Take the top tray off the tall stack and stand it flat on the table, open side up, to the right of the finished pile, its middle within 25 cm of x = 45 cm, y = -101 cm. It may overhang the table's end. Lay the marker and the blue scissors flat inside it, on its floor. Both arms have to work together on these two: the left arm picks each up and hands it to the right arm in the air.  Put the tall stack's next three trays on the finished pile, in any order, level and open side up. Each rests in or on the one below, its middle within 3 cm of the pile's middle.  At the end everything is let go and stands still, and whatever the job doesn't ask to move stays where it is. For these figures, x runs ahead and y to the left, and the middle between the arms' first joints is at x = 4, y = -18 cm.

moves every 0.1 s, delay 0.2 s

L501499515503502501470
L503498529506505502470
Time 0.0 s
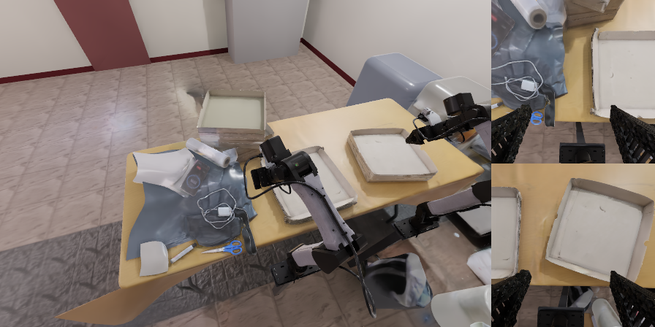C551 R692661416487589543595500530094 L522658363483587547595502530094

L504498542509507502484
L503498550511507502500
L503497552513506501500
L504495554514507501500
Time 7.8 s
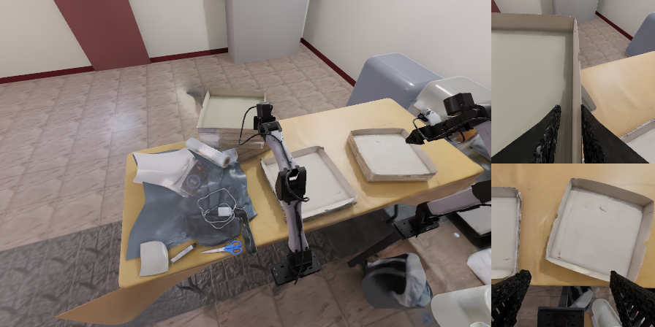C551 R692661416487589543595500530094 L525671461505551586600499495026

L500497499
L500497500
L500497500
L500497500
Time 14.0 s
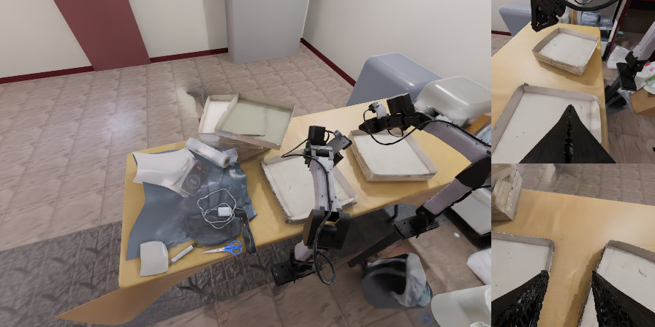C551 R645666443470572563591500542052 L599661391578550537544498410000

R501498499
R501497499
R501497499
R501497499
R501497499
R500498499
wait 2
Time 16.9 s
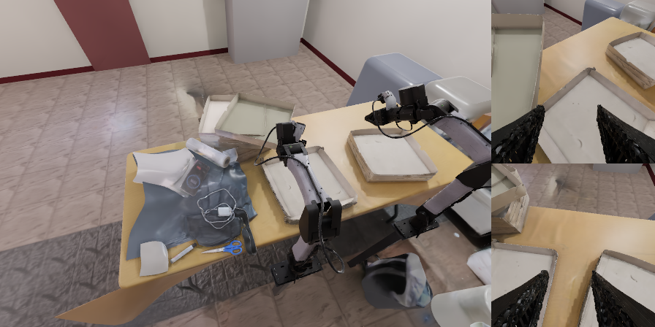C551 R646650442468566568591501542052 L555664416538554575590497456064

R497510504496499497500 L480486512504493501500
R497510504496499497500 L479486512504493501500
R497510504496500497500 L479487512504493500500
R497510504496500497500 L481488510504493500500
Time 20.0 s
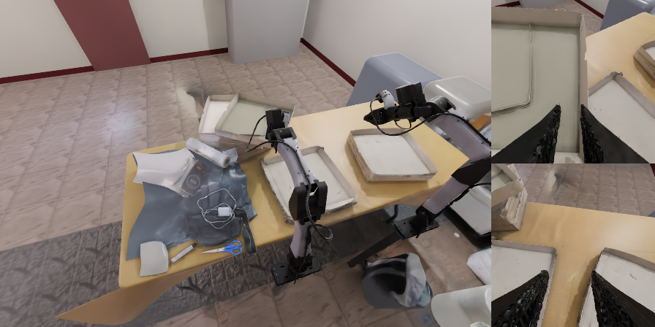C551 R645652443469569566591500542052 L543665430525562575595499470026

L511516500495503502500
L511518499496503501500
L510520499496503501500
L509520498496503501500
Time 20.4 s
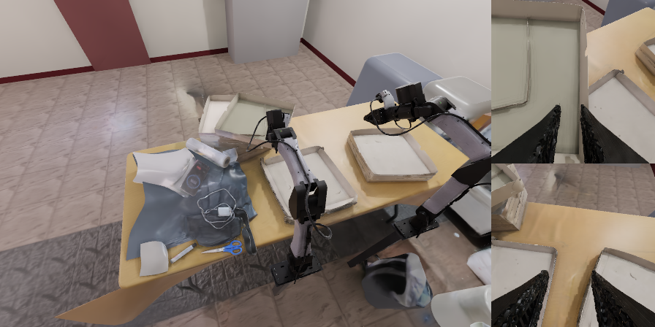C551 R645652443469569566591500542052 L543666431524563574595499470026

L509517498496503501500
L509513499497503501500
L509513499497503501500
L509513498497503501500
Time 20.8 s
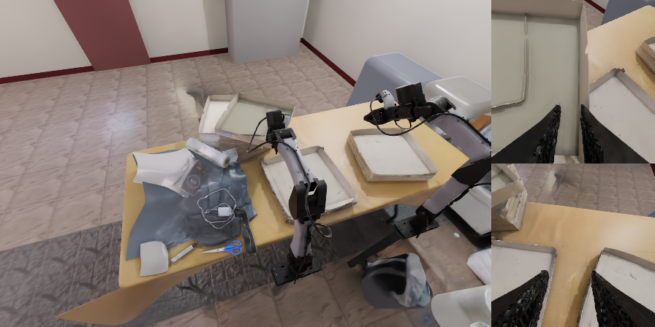C551 R645652443469569566591500542052 L543668431524563574595499470026

L509513498497503501500
L508512498497503501500
L506508499498502501500
L502505499
L500505499
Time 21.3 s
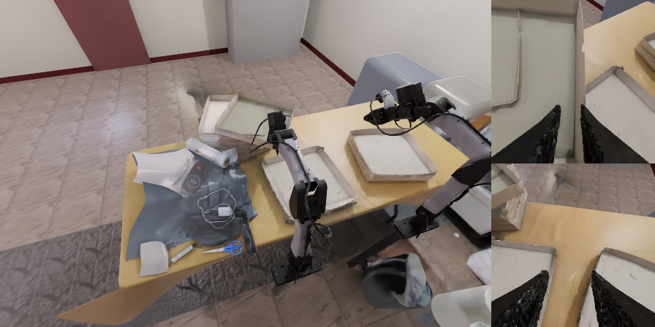C551 R645652443469569566591500542052 L545670431525564572595499467026

L499504499
hold
hold
hold
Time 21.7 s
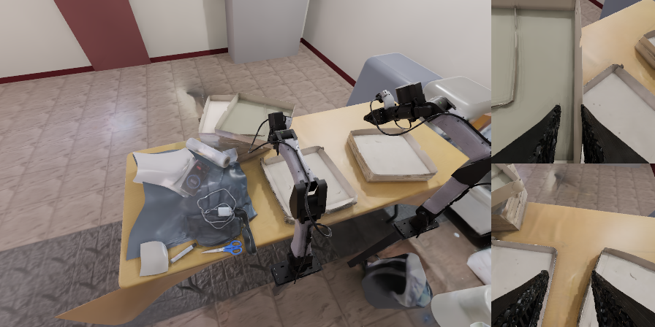C551 R645652443469569566591500542052 L546671430525565572594499467026

R500500500 L499500500499500500474
R500501500 L499500500499500500474
R500502500 L499500500499500500490
R500503500
R500504500 L501486494501500499500
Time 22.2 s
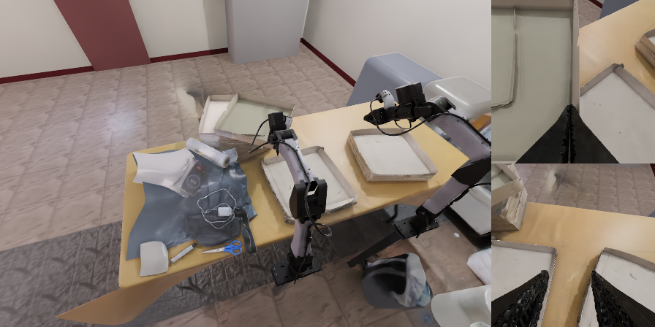C551 R645652443469569566591500542052 L546671430526565571594500467003

R500504500 L503474489503500500500
R500505500 L511466481503504500498
R500507499 L518459474504507500498
R500507499 L529460467504512500498
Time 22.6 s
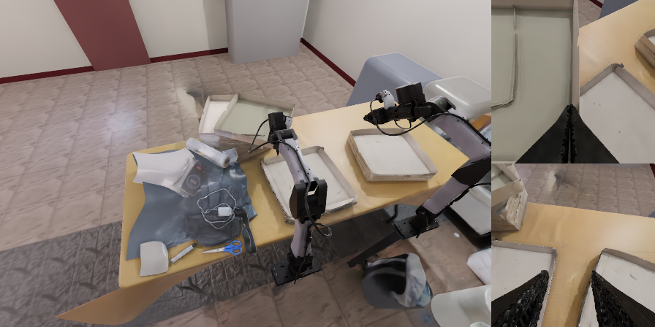C551 R645652443469568566591500542052 L546671430526566571594499467003

R501506499 L539461462505517499498
R501504499 L547465460506521499498
R501504499 L548470461506522499498
R501504498 L547477462506523499498
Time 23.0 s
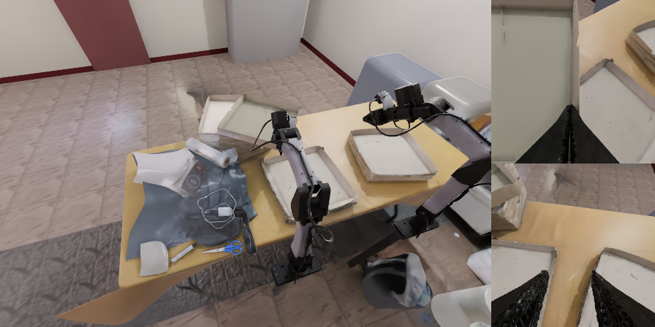C551 R645653443469569565591500542052 L553667423532567566591498458003

R501503498 L546480463505523499498
R501503498 L545482463505523499498
R501503498 L545481463506523498498
R501504498 L545480461506523498498
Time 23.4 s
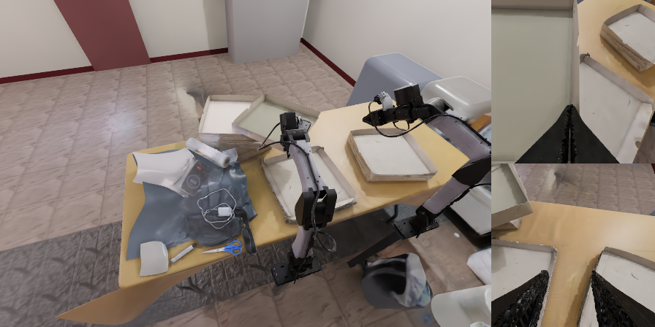C551 R645654443469569565591500542052 L565667415545569558581497441003

R501504499 L545480461506523497498
R501504499 L545480461506522497498
R501504499 L544481460506521497498
R501504498500500500500 L543482460506520497498
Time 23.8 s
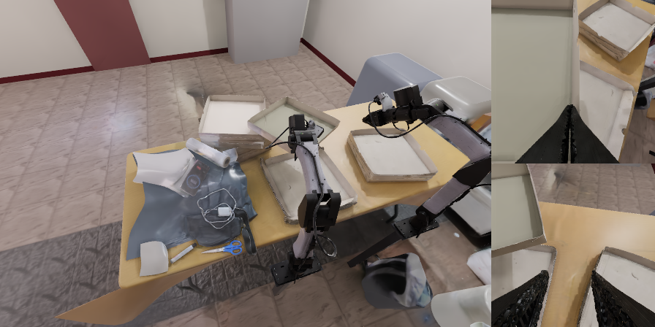C551 R645655443469569566591500542052 L577667407555569547568496427003

R501504498 L542481460506520497498
R501504498 L541481461506519496498
R501505498 L538482463506518496498
R501504498 L529482469506514496498
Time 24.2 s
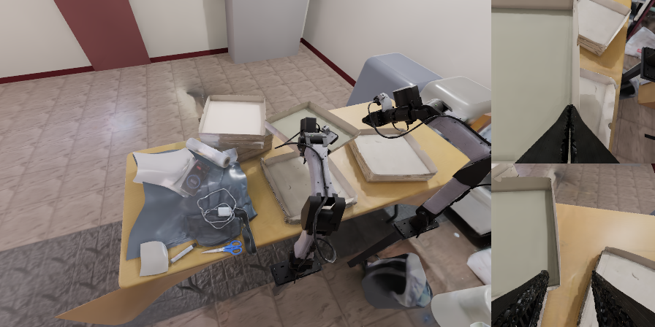C551 R645655443470569565591500542052 L590668398562569537554495416003

R501511498499499500500 L518481477506509496498
R501516498499500499500 L509480484506506495498
R501520498 L505480487506504495498
R500515499 L505480487506504495498
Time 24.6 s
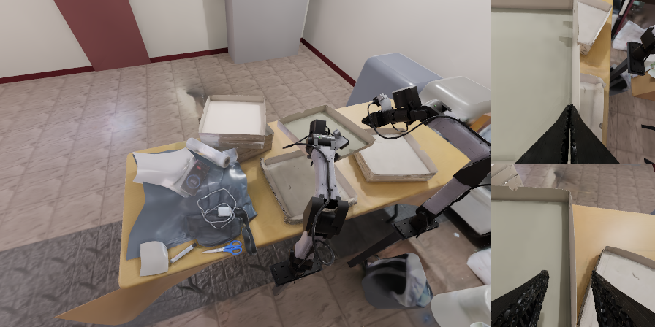C551 R645658443470570565591500542052 L596668393565570531547495412003

R500510499500500500500 L505479487506504495498
R500507499 L505478488507504495498
R501508499 L504479490507504496498
R501511498499500500500 L503486494505503497498
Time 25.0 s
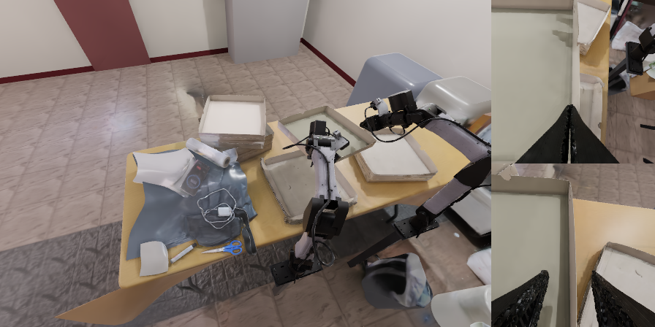C551 R645662443471571564591500542052 L596667392566568531546495411003

R501510498 L502495499
R500510499 L501502503
R501511498 L500503504
R501507498 L500503504
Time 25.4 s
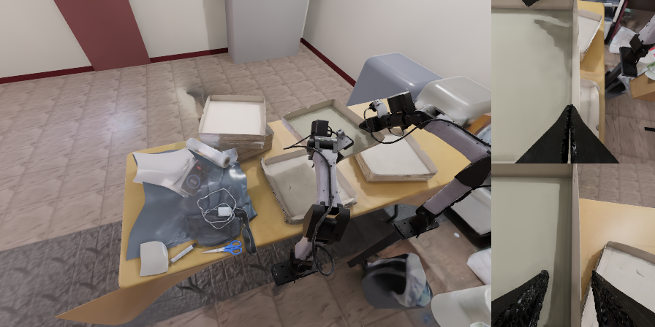C551 R645665443471572563591500542052 L597662389569565532543498410003

R501503498 L500503504
L500503504
R501501498 L500503503
R501501498 L500503503
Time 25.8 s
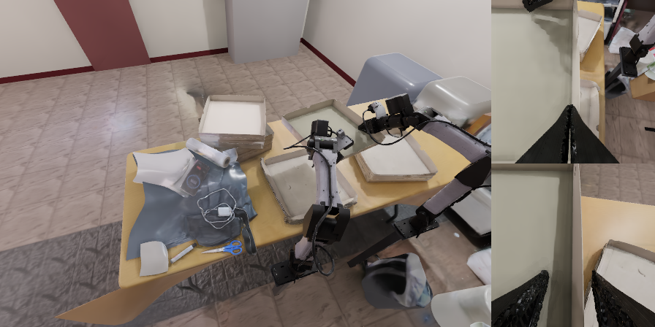C551 R645666443471572563591499542052 L597662390569564532543499410003

R501501498 L500504502
R500502499 L500504502
R500502499 L500504502
L500503501
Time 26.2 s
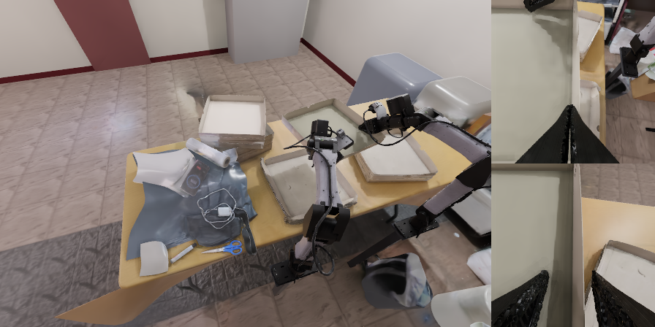C551 R646666443471572563591500542052 L597662390569564533543499410003

L499502501
hold
hold
hold
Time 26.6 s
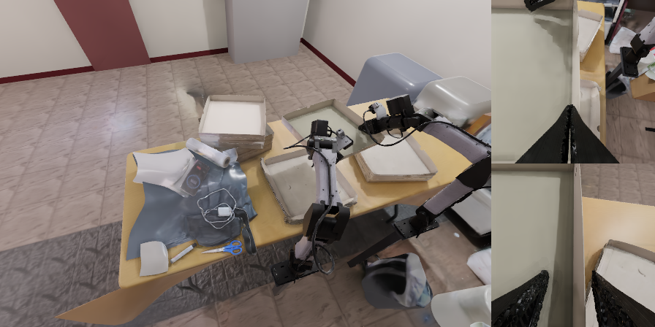C551 R646667443471572563591500542052 L597663390569564532543498410003

hold
R501502501
R503504501
R505506502
R505506503
R506506503
R505505503
R504504503
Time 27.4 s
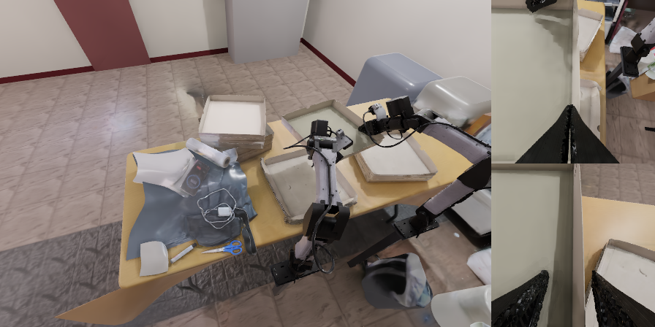C551 R646668443471572563591500542052 L597663390569565532544498410003

R503503502 L501498499
R503503502 L501498499
R503503502 L501498499
R502503502 L501498499
R502503501 L501498499
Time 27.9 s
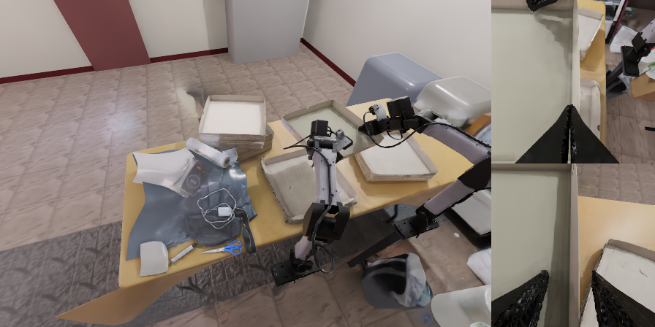C551 R647668443470571564591500542052 L597663390569565532544498410003

R501503501 L501498499
R500503500 L501498499
R500502500
R500502500 L501498499
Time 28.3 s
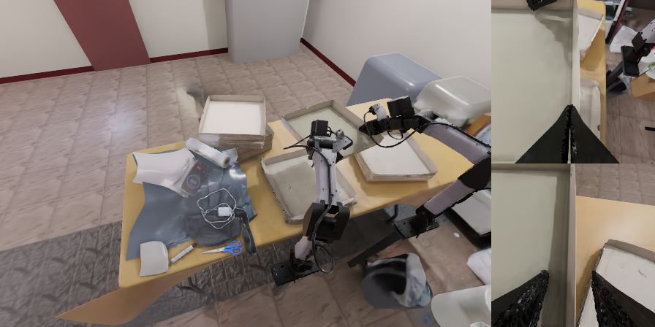C551 R647668443470571563591500542052 L597663390569565532544498410003

R500502500
R501502500
R501502500
R500502500
R500502500
R500502500
R500502500
R500502500
R500502500
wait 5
R500505500
R500508500
R500509500
R500506501
L500498501
R499498502 L500498501
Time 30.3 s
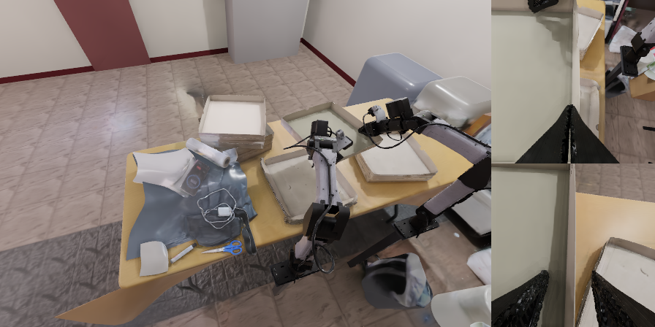C551 R647671443471573562590500543052 L597664390569566531544497410003

R499498502 L500498501
R499498502 L500498501
R499498502 L500498501
R499498501 L500498501
R500498501 L500498501
R500498501 L500498501
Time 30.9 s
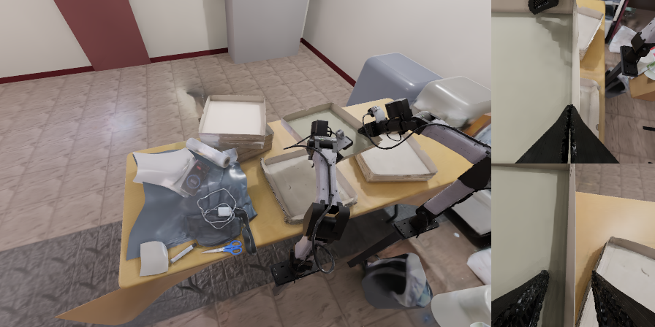C551 R647672443471572562590500543052 L597664390569566531544497410003

R500498500
R500498500
hold
hold
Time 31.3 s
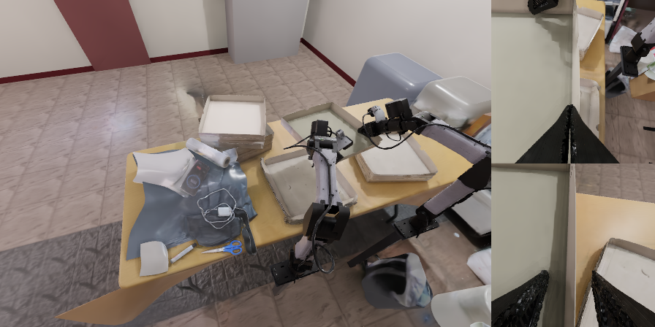C551 R647671443470572563590500543052 L597664390569565532544497410003

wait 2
R500499499500500500460
R500499499500500500460
R500499499500500500466
R501499499500500500486
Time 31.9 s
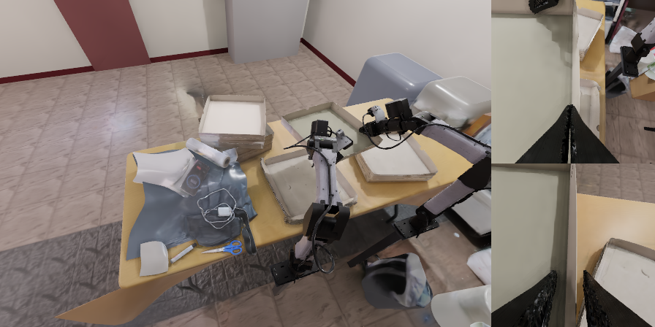C551 R647671443470572563590500543014 L597663390569565532543499410003

R505499502 L499501498
R504499501 L499502498497499500498
R504499501 L500502498
R504499501 L500501498
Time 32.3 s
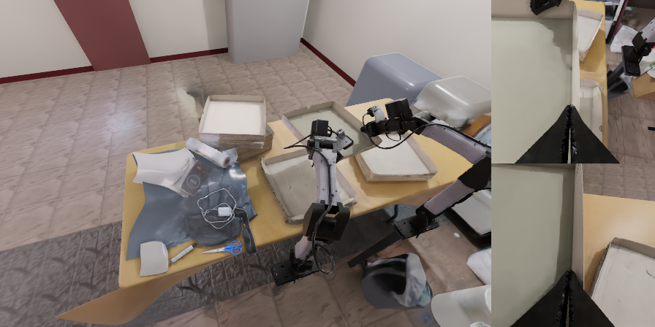C551 R646671443468572562590503543003 L597663391569565533543500410003

R504499501 L500501498
R504499501 L499501498
R504499501 L499501498
R504499501 L499501498
R504499501 L500501498
R504499501 L500501498
R503499501 L500501498
R503500501 L499501499
R503500502 L499501499
R503500502 L499502499
R502500502 L500502499
R502500503 L500503499
R502501503 L500502499
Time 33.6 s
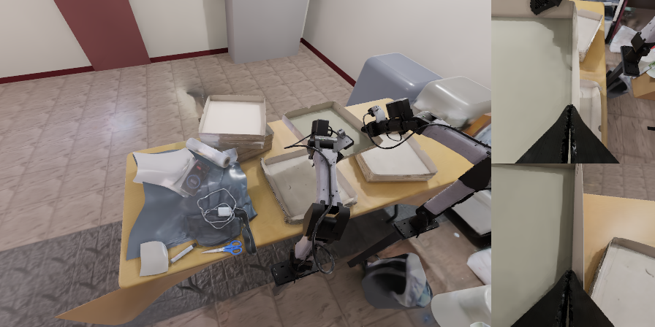C551 R646671442468572562590503543003 L597662390569565532542500409003

R502501503 L499503500498499500540
R502500503 L499503500499499500540
R498500501 L499503501500500501540
R487500496497499508498 L499506502501500502519
R483501494496498510498 L498506502502500502512
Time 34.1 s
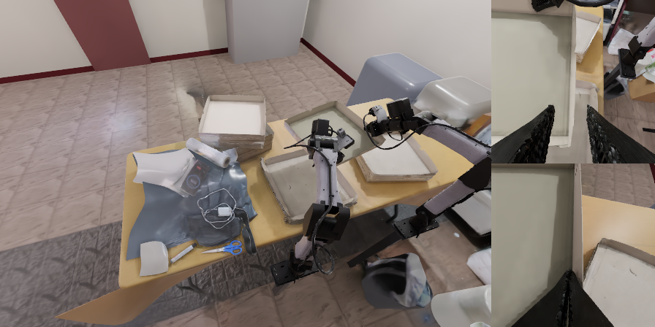C551 R651671445477572566590491542003 L598662390570564531544497410048

R483501494496498510498 L498506502
R485501495496499509498 L498505502
R488500496496499508498 L498504502
R490500497497499506498 L498502503
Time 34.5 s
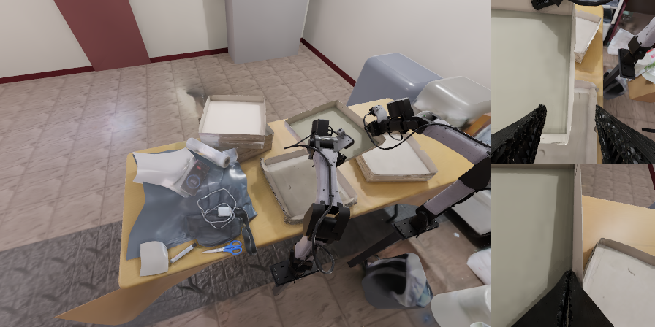C551 R651671444475572565591494542003 L598662389570564531544496410060

R492500498498499504498 L498501503
R495500500 L499500502
R498500501 L488491496501498502500
R499500502 L477483490500495502500
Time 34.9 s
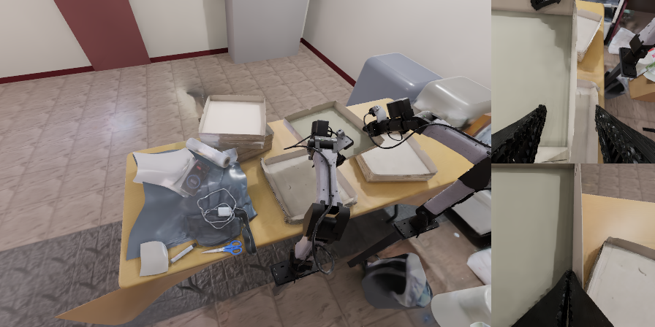C551 R648671443471572563591500542003 L598663390569565532544497410060

R500499502 L471477485499494502500
R515501500501506499498 L465480480498488503500
R531502497501512499498 L464488476496484504500
R533502497501512499498 L472498478494485504500
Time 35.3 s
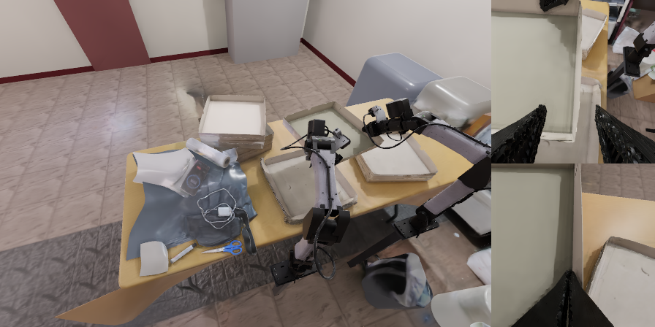C551 R648672443470573562591501542003 L590658388566565538549501413060

R543501494502516499498 L473510480491482504500
R550495494504519499498 L472520483488479503500
R545493494505517499498 L475521488488481503500
R547493495505518499498 L473518489490479503500
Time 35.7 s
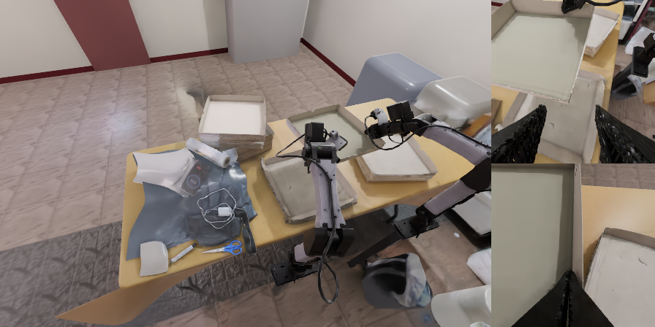C551 R656676442477575562595502532003 L582657381557568547561503421060

R550496495504519499498 L472516488491477503500
R545497495504516499498 L475516489492480502500
R548497494504518499498 L473514490493478502500
R549497492504519499498 L472515490493477502500
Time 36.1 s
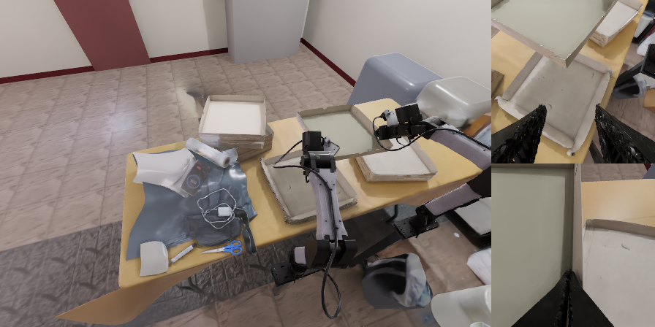C551 R667677440487575565598502518003 L575661377545573551575501433060

R543497493504516498498 L475514493493480502500
R546497493504518498498 L473513492494478502500
R549498492504519498498 L471515491493476502500
R544499492504517498498 L475515491493479501500
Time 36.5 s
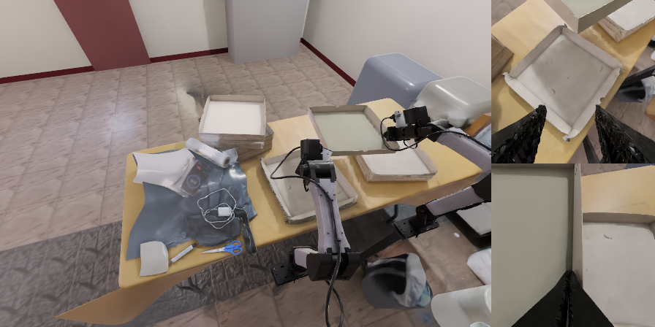C551 R678677439496574567600502504003 L568664373533576555585501447060

R547499491504518497498 L473513491493478501500
R548498491504518497498 L471515489493477501500
R543498492504516498498 L474515490493479501500
R547498491504518497498 L473516487492478500500
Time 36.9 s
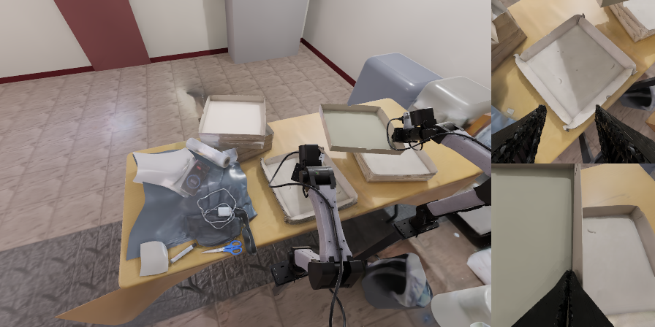C551 R689679437506575566599502489003 L561668370521579557593501464060

R548498490504519497498 L471516486492476500500
R542498491503516497498 L474516487492479500500
R545498490503517497498 L474517484491478500500
R547500489503518497498 L472517483490477499500
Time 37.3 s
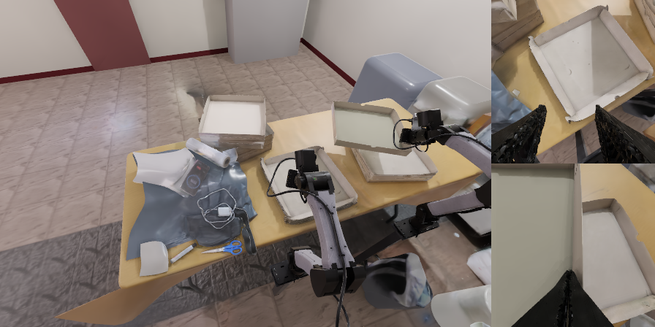C551 R701681436517575564596501473003 L554672367509582557598501483060

R542500489503516497498 L475516484491480499500
R545500489503518497498 L474517482490478499500
R546500489503518496498 L473519480490477499500
R541499490504516496498 L477517482491480499500
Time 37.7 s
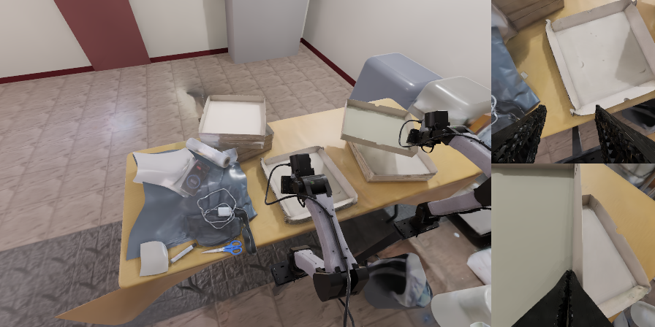C551 R712682435525575561592502461003 L547675364500584554600500500060

R544501489503517496498 L475518481490478498500
R546502489502518496498 L474517480490477498500
R541501490502516496498 L477516482491480498500
R544504491502518496498 L476518480490479498500
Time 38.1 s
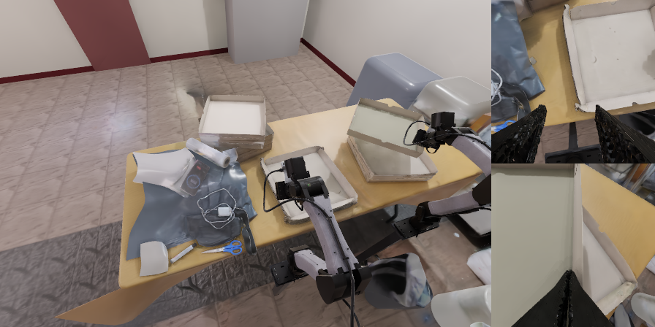C551 R723683433534575557585502447003 L540678360491587548598499519060

R545509491500518496498 L475518479490478497500
R541510492499516496498 L478516480491480497500
R544512491499518496498 L477518480491479496500
R545511490499518496498 L476520479490478496500
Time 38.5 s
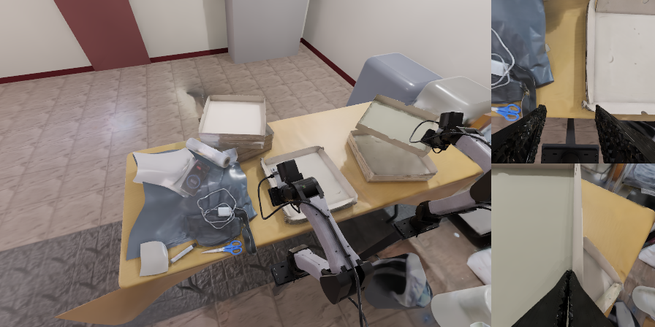C551 R735684432543574553576503435003 L532682355484589542593499537060

R540508491500516496498 L479518481490480496500
R543509490499518496498 L478519481490480495500
R545507491500519496498 L477521480490478494500
R541505492500517496498 L480520481490480495500
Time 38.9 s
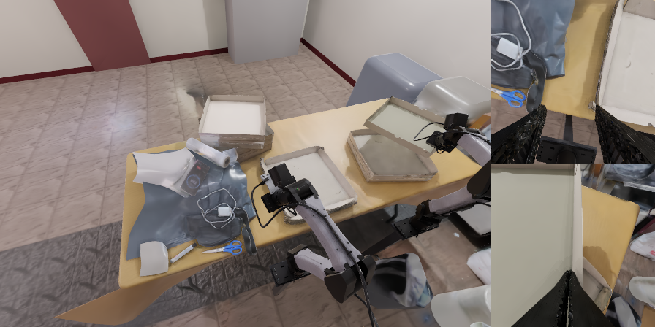C551 R745688431549574546566502425003 L526685352479591536585498553060

R545502492501518496498 L480521481490480494500
R547496493502518495498 L478521481491479494500
R542493495503516494498 L479519482491481494500
R544496493502518494498 L479520482491480494500
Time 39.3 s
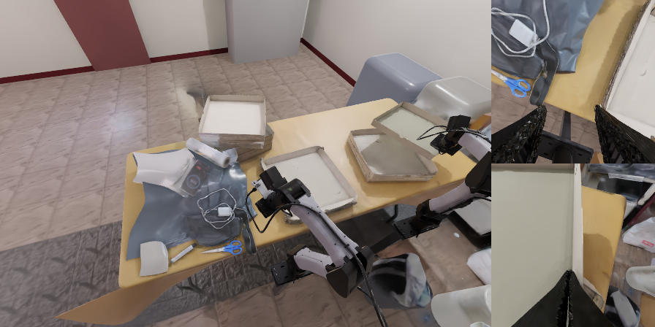C551 R755693429554576536555501416003 L519689347477594527573498568060

R546498492501519495498 L477520482492478494500
R541497492500517495498 L480518484493481494500
R545498490500518495498 L478519484493479494500
R546499489500519495498 L477520484494478494500
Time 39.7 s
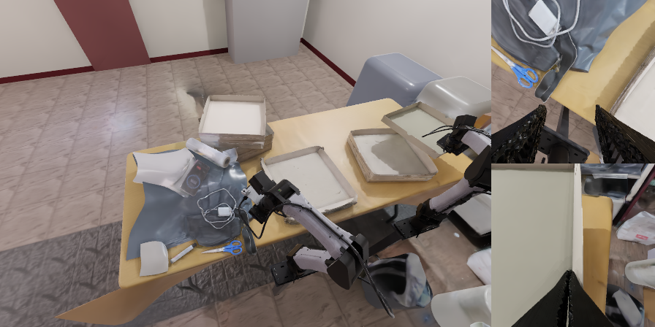C551 R767695429559576528541502409003 L513694342478596518559498581060

R541498490500517495498 L480518485494481494500
R542504488499518495498 L478519484494480494500
R542508487498519495498 L477520483494479493500
R537505488498516495498 L480518485495481494500
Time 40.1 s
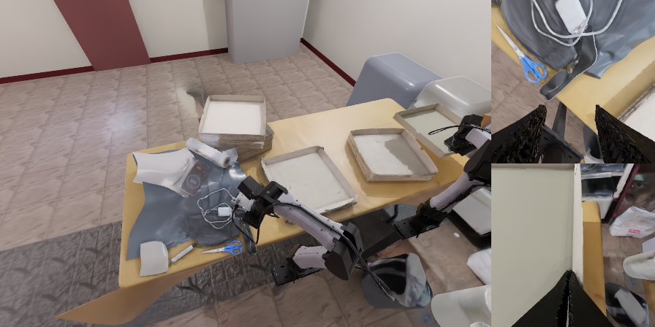C551 R777697428562576520528502404003 L507698339480597512544498590060

R536513487498516495498 L478519484495480493500
R534519486499515495498 L476520483496478493500
R529515489499513494498 L479518485496481493500
R525521490499511494498 L476520485497481493500
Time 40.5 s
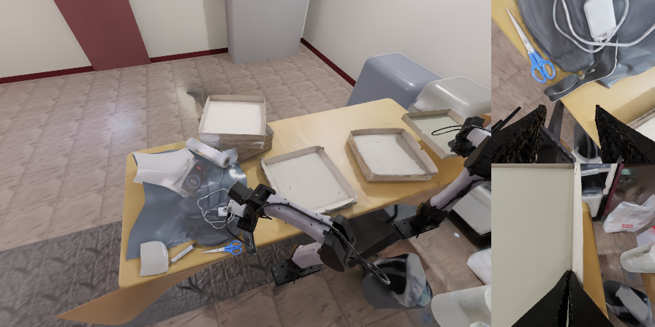C551 R786703427564576512516502401003 L500703334484599506526499597060

R519524490499509494498 L472521484497480493500
R516523490499507494498 L473519485498481493500
R512531486497506496498 L470521486498483493500
R510534485496506496498 L469520486499485494500
